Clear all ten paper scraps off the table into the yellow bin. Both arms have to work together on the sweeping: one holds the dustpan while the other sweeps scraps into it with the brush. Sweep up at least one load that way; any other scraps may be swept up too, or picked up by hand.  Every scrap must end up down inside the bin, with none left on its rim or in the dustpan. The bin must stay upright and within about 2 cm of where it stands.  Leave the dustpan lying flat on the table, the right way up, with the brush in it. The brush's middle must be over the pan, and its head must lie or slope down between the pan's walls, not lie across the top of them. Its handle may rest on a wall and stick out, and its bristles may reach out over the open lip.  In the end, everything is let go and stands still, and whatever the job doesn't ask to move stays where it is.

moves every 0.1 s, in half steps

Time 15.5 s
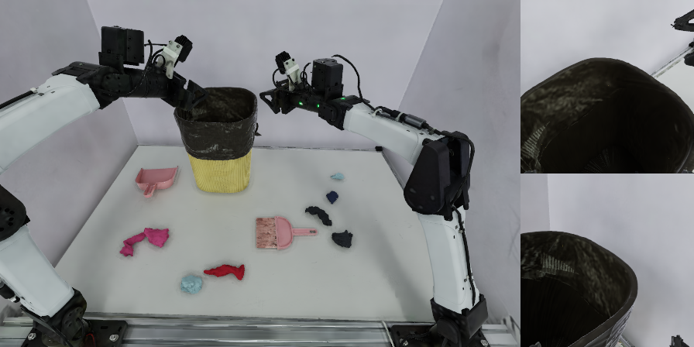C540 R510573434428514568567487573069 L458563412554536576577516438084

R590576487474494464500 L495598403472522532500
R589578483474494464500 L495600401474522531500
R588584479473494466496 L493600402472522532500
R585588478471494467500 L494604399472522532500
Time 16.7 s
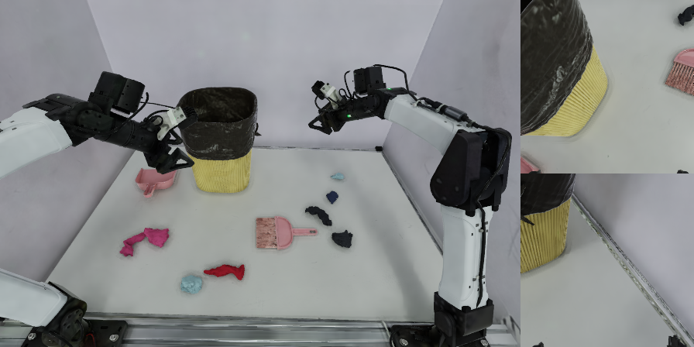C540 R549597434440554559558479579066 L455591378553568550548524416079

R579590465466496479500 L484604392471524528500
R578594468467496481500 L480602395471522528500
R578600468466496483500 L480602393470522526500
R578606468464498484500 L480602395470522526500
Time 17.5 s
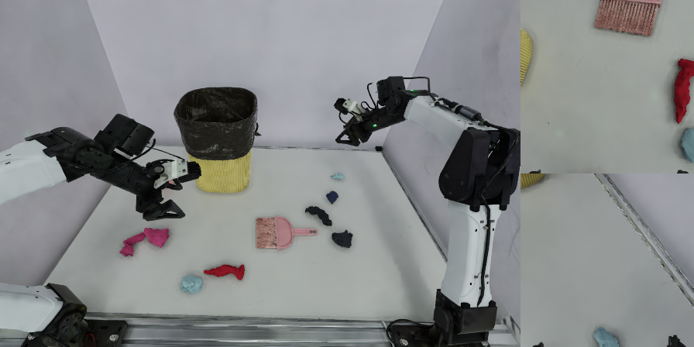C540 R573611433450570552557481580066 L455611355549583528525518405079

R572630463454504493500 L468600395469522528500
R570626462457506496500 L468598395471522528500
R565618461458506498500 L467592399471520528500
R549600462464504498500 L470576415474514525500
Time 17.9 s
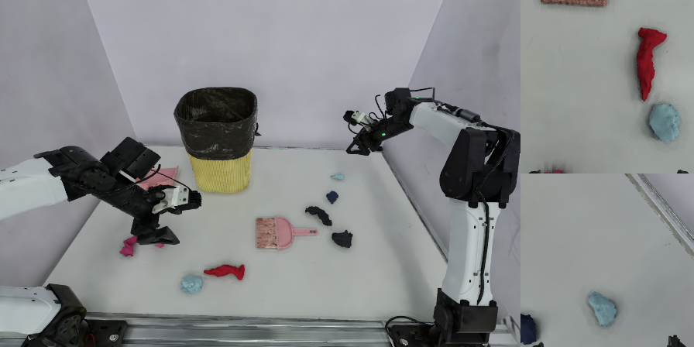C540 R584621432455576546560487579066 L454621344545588517513512402079

R540592460465504502500 L469568426476512524500
R532586461468504504500 L467564433477510522500
R530582462468506504500 L465564433479508521500
R528582460468506504500 L466558437479508521500
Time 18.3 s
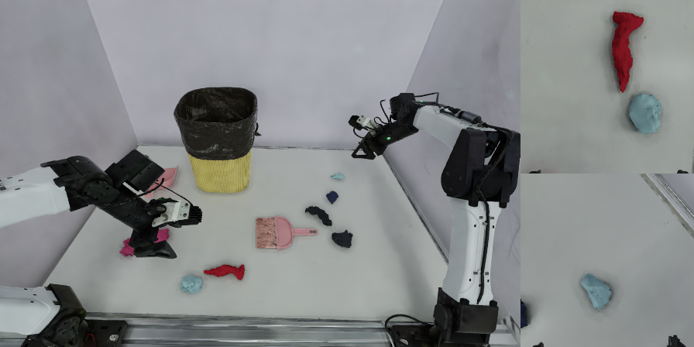C540 R589625432456578545561490578066 L453626339542590511507508401079

R524582461468506506500 L468552443481506520500
R517578459468504506500 L470546449483506520500
R515576460470504505500 L466548450481504520500
R515574460470504505500 L466546450483504520500
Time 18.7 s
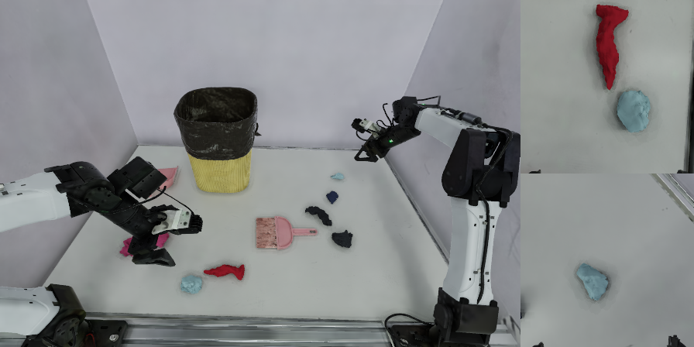C540 R592628432457579544563492577066 L453629336541591508504507400079

R515572460470504505500 L466546452483504520500
R514570462472504504500 L466546452483504520500
R509568462472502504500 L466540458482502518500
R505564461472502504500 L467536462484500517500
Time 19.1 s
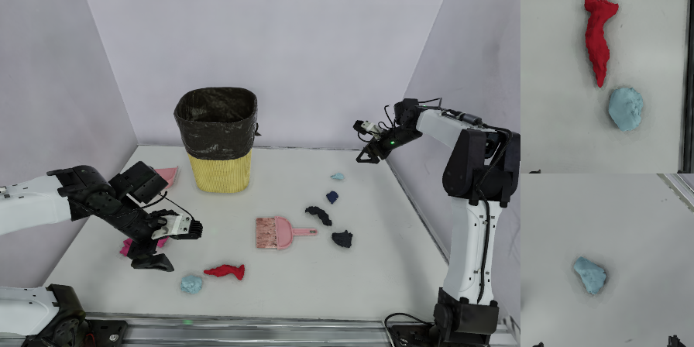C540 R594629432458580543564493576066 L453630334540592506502506400079

R501560462475502506500 L468534464484500517500
R501560462475502506500 L468534464484500517500
R501558462475502506500 L467534466484500517500
R502556464475502506500 L467534466486500517500
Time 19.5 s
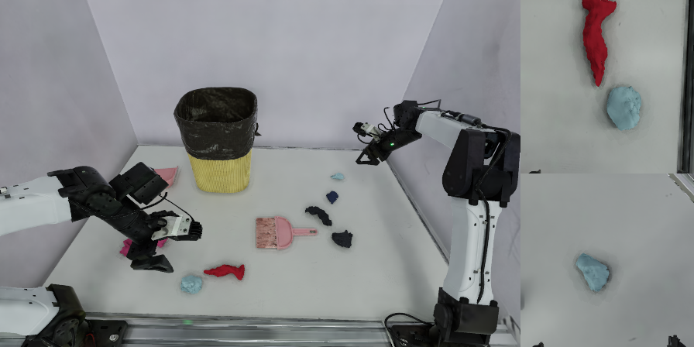C540 R594632430458581541564495577066 L453632333538592505502504400079

R501548468478502505500 L469530468486500515500
R501534475482502503500 L478520475489500512500
R497516484490500503500 L488508487494498506500
R496500495 L494502494
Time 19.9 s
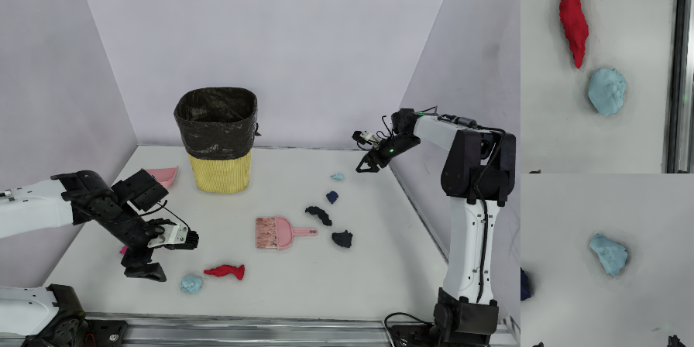C540 R594637427457584534564503576066 L449635330533594500501499400079

R498494501
R499494502
R501494502
R501494502
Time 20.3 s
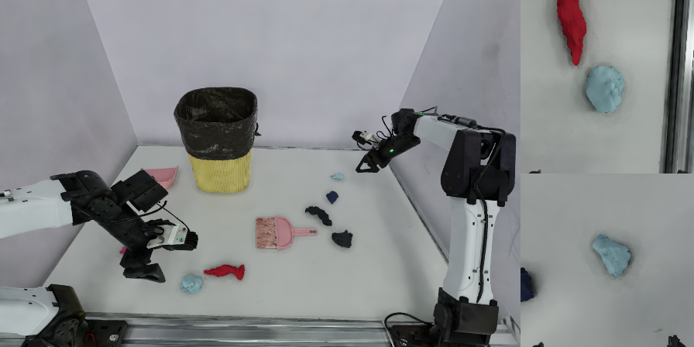C540 R594637426456583533564503577066 L449635329533595500501499400079

R501494504
R501494502
R501496502
R501496502
R501496502
R501496502
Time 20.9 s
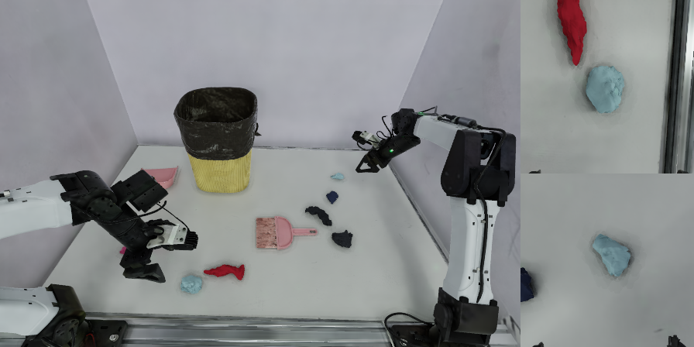C540 R594637426456583533564503577066 L449635329533594500502499400079

R482502503503516497512 L512518505506498506500
R464510507506534494512 L521538508512496513500
R453516510510548493508 L530556510516494518500
R447498525520554490500 L533564519519488519500
